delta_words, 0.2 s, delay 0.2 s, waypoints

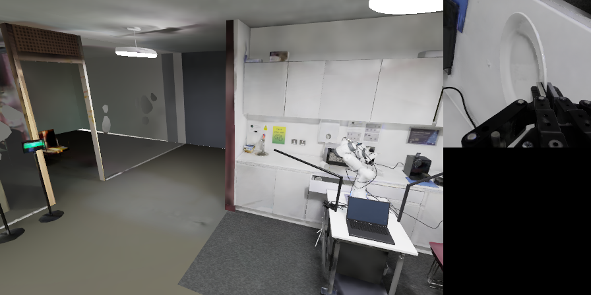R 1814 1003 2480, 63 78 3, -78 63 -7, 6. Camera 1160, 0 30 95, 100 0 0

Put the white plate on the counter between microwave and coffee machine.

R right 48 down 25 away 17 cw 9 tipright 12 close 6
